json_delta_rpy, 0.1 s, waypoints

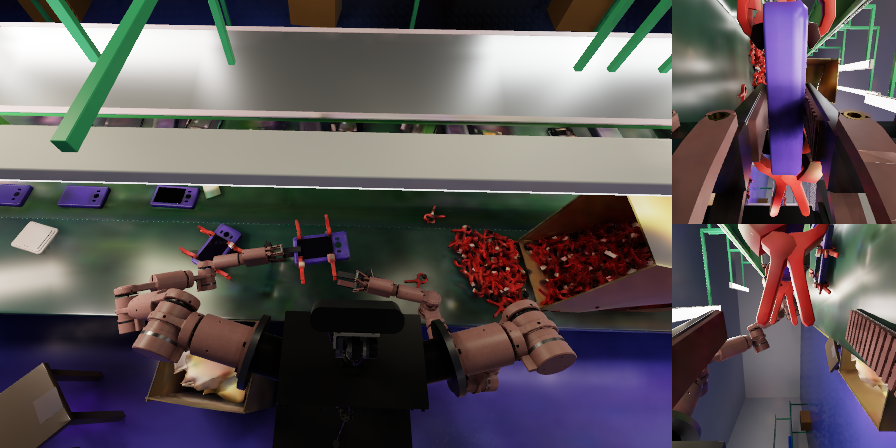R 250 35 167, 19 98 0, -1 0 -100, 78. L 348 186 164, 18 -98 0, 1 0 100, 22. Camera -129 31 1253, 48 1 -88, 3 -100 0

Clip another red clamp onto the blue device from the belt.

{"right": {"position": {"x": 0.0, "y": 0.0, "z": 0.3}, "rotation": {"roll": -0.1, "pitch": -0.2, "yaw": -0.1}, "grip": 0.99}, "left": {"position": {"x": 0.2, "y": -0.2, "z": 0.1}, "rotation": {"roll": 0.0, "pitch": -0.5, "yaw": -0.1}, "grip": 0.00}}
